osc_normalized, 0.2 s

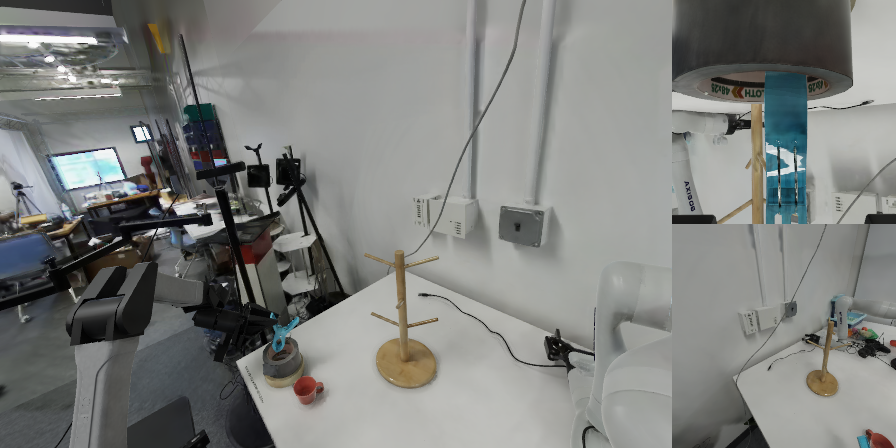R 375 243 177, 76 -46 -45, 53 85 2, 19. Camera 213 -386 641, 51 79 -33, 81 -58 -13

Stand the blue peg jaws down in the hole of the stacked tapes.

[-0.008, 0.013, -0.094, -0.002, 0.004, 0.008, 1.00]
